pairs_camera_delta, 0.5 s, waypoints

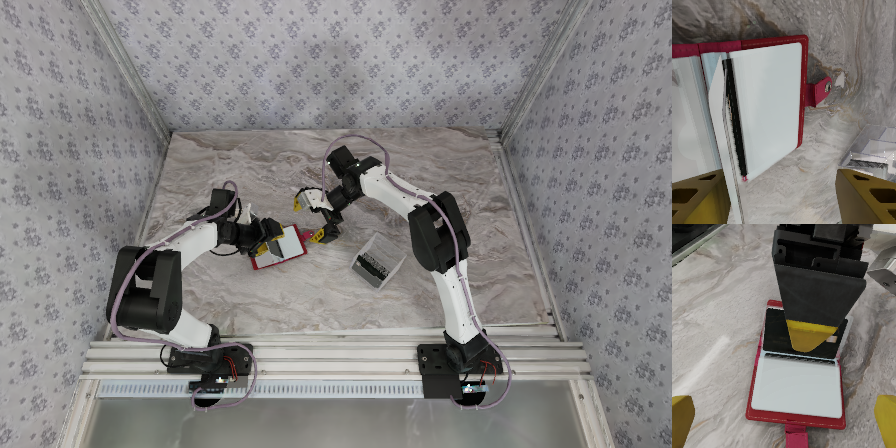R -78 -1 967, -77 56 30, -45 -82 35, 92. L -166 45 1003, 64 16 75, 67 -58 -46, 50. Camera 955, 0 -50 -87

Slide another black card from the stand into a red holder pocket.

R: position x=+80 y=+48 z=-16 rotation rx=+9.0 ry=+13.8 rz=-15.8 grip=+1 | L: position x=+40 y=-26 z=+11 rotation rx=+0.9 ry=-1.3 rz=-1.1 grip=+1
